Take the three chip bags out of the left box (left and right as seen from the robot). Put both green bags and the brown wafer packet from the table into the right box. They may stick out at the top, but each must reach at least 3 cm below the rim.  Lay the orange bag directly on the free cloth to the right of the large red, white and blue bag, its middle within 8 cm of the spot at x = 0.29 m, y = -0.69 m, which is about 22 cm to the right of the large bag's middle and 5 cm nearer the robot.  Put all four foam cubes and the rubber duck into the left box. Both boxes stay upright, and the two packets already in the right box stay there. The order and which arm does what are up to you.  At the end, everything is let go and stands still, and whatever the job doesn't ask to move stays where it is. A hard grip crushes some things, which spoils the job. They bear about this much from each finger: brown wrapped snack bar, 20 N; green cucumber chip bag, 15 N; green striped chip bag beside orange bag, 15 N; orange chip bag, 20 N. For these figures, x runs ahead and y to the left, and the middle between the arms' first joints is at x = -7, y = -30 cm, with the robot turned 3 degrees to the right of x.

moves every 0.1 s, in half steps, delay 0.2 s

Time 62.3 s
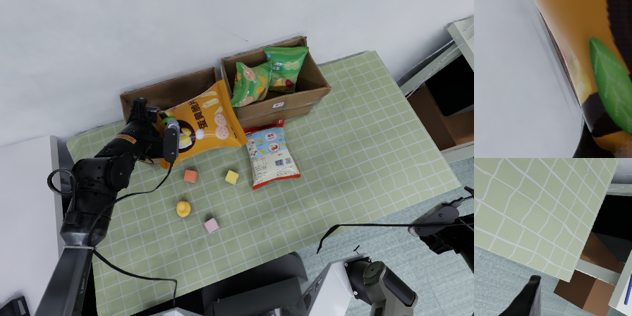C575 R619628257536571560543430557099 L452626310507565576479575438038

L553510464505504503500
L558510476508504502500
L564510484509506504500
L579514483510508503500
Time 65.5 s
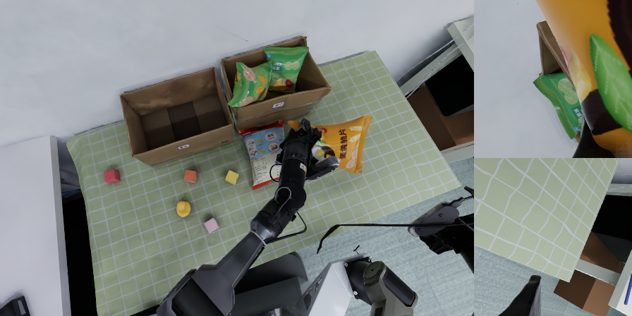C575 R619628257536571560543430557099 L545642311527536589453586480038

L542538513510498503500
L529538510508498502500
L516538508506496500500
L510534511509494498500
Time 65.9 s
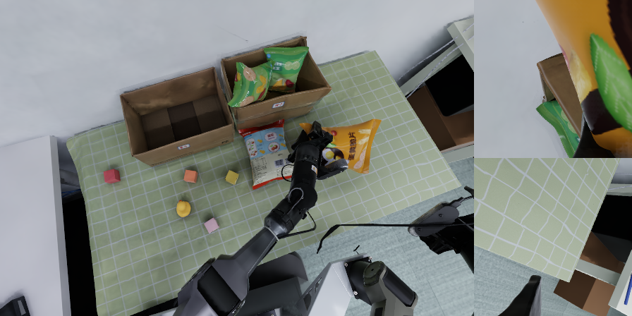C575 R619628257536571560543430557099 L555649312529532590453587485038

L506532510506494500500
L504524507506494500500
L502518507506494500500
L500512506506494500500
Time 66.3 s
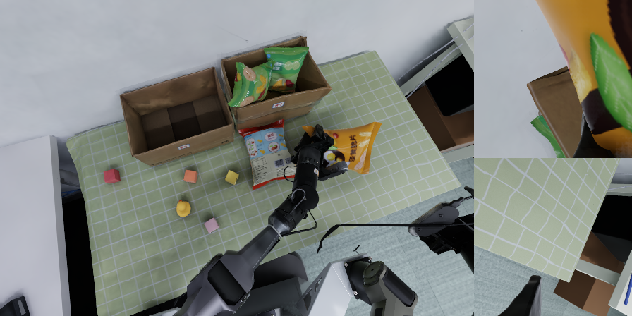C575 R619628257536571560543430557099 L558655313530529591454588487038

L498512506506494500500
L498512506504494499500
L498514506504494499500
L495510505504494501500
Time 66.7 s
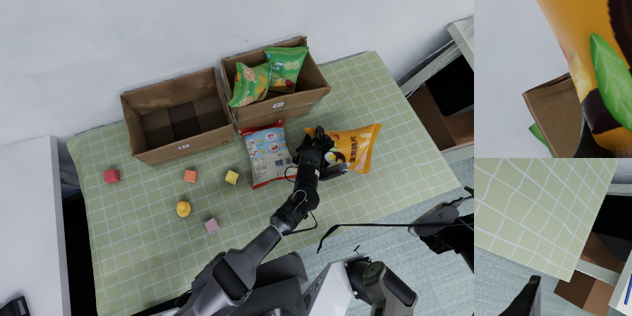C575 R619628257536571560543430557099 L560658313531527591455589489038

L492504506504494501539
L490500506503494503539
L488500505503494503526
L488502505503494503506
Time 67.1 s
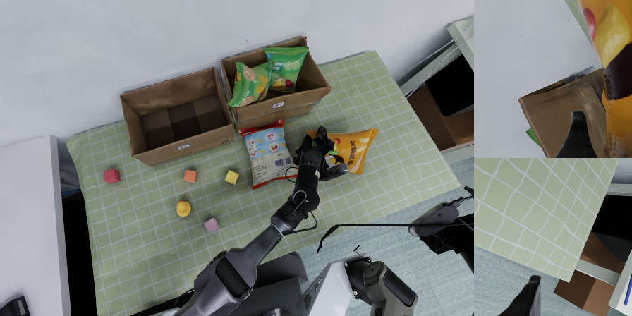C575 R619628257536571560543430557099 L561659313531526591457589489060

L488506505501494504500
L491506504501494504500
L494506500
L496504499
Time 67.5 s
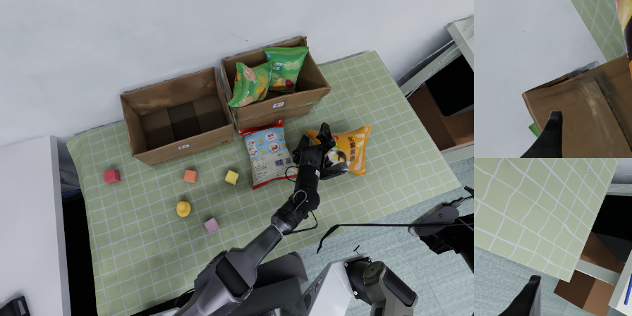C575 R619628257536571560543430557099 L560659314529525592456589490076

L501504498
L501504498
hold
hold
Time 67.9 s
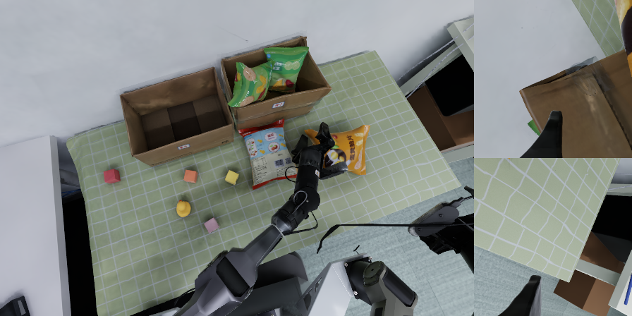C575 R619628257536571560543430557099 L560659314528525593456589490076

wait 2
L482464483488500507500
L461424467478500515500
L443414458471492507500
L435418458471482492500
L449452472478482488500
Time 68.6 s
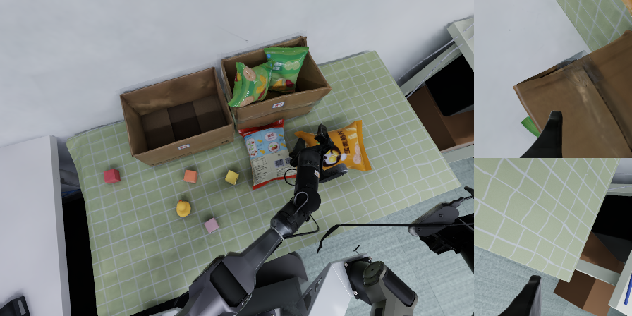C575 R619628257536571560543430557099 L556655310526534590451585482076

L452486477479480484500
L450504477479476478500
L443508475478472472500
L438504476478468467500
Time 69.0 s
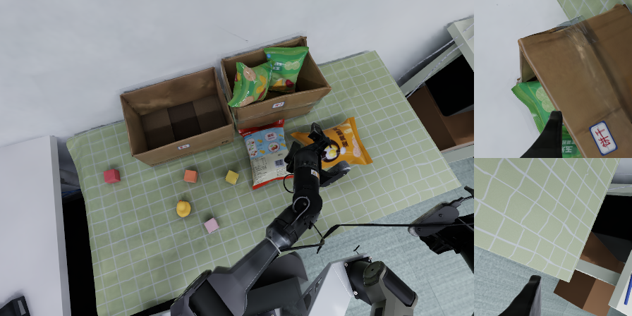C575 R619628257536571560543430557099 L548646305519545588459584466076

L440502476478466465500
L437502479478466465500
L437504479478464465495
L435504481478464465495
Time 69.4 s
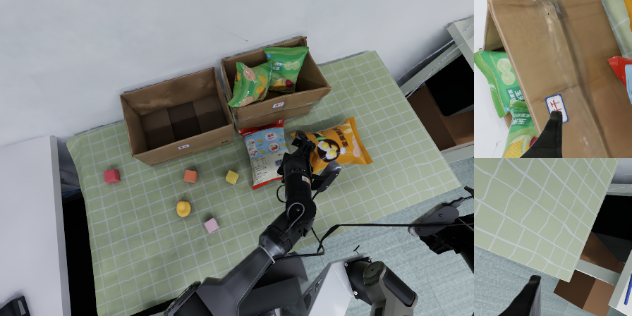C575 R619628257536571560543430557099 L540648299512553584479584450076

L433504480478464465500
L435506481479464463500
L435506481479464463500
L435506481478464465500
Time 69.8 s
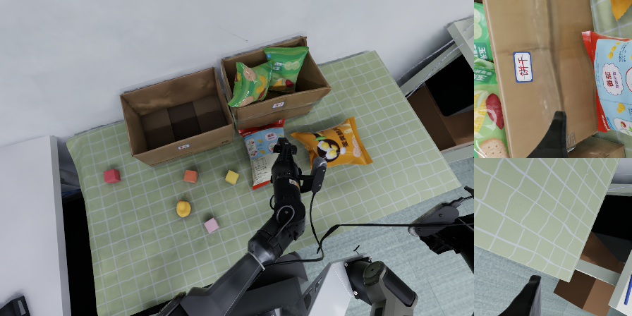C575 R619628257536571560543430557099 L531650295507562578504578438072

L437508479478466465500
L439508480478466465500
L441510480478466465495
L445510481481466464495
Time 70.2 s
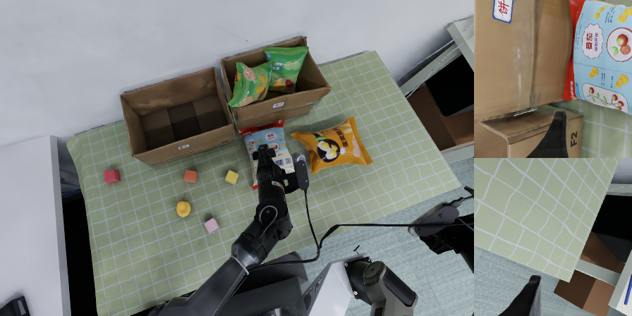C575 R619628257536571560543430557099 L520652290504571570529567431072

L449512482481466464500
L453512483481466464500
L455516484481466464500
L457518484481466462500
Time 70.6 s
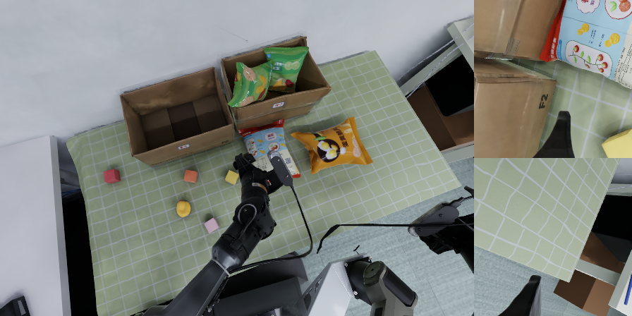C575 R619628257536571560543430557099 L511654286503579561553551432067

L458522485481466462500
L462526488481466462500
L467528491484468465500
L474528495487472470500
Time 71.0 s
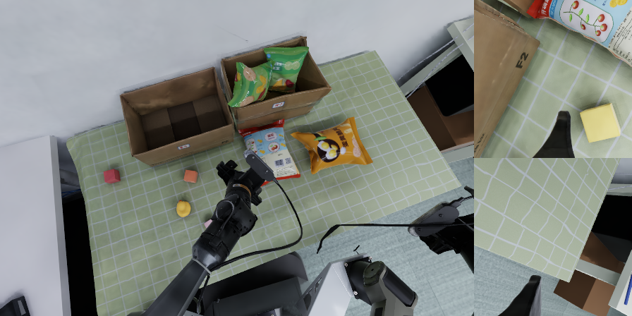C575 R619628257536571560543430557099 L503659281506585551572532439067

L482524499491478473500
L490510506495486480500
L492506508498488485500
L492506508499490487500
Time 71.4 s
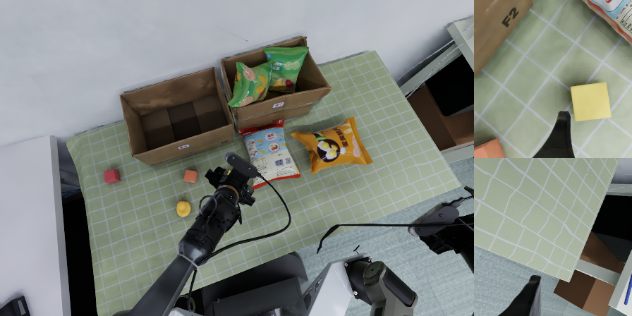C575 R619628257536571560543430557099 L499665278512589544584515448067

L490508508499488487500
L488510507497488487500
L488510507497488487500
L488510507497490487500
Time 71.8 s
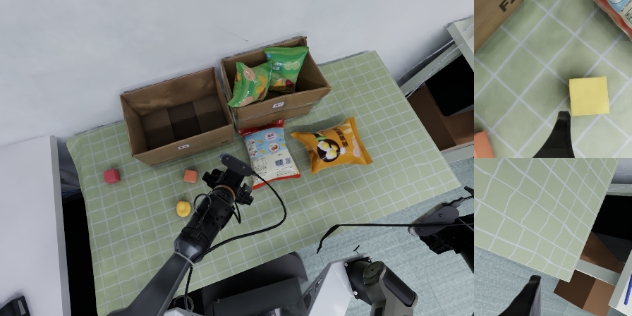C575 R619628257536571560543430557099 L498667278514590542588508453067

L490510508499492489500
L493504511502496494500
L495500511
L495500511
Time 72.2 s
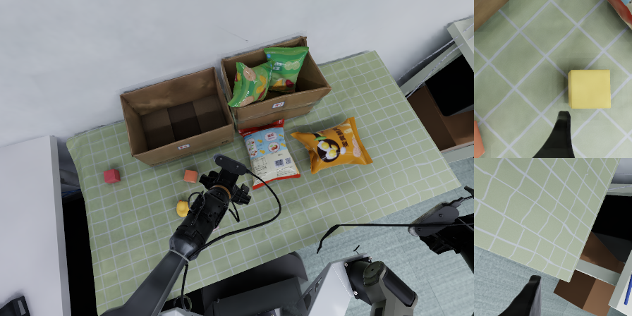C575 R619628257536571560543430557099 L497668277517590539590501457067

L495500511
L495500511
L496500509
L497502505
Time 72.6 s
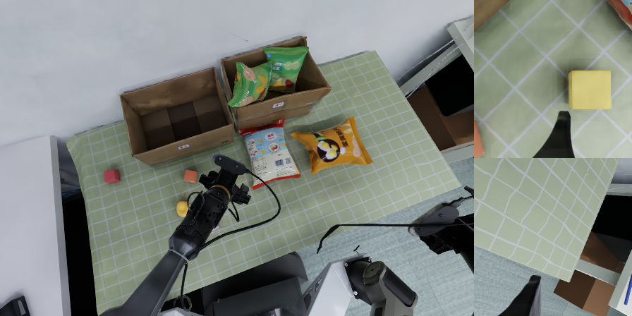C575 R619628257536571560543430557099 L497668277518590540591501458067

hold
hold
hold
hold
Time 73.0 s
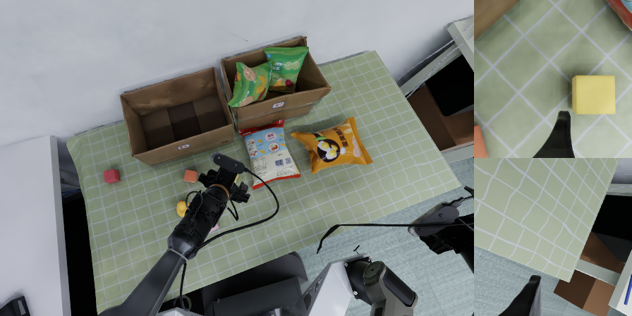C575 R619628257536571560543430557099 L496668278518589541591501458067

hold
L501528511
L501556521
L502566525
L505570528501498498495
L510570532502498499495
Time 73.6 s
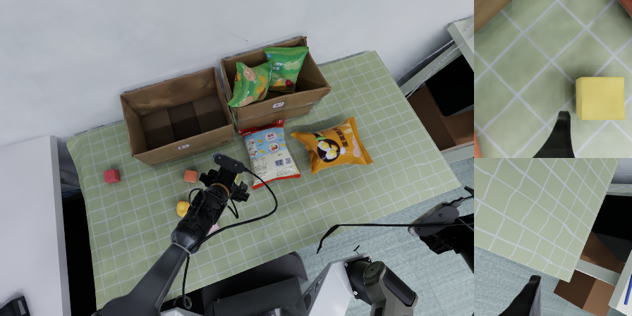C575 R619628257536571560543430557099 L496675279517590540591501458067

L512562532503498497492
L510536523505500497490
L506510516505500497492
L505494512504500499490
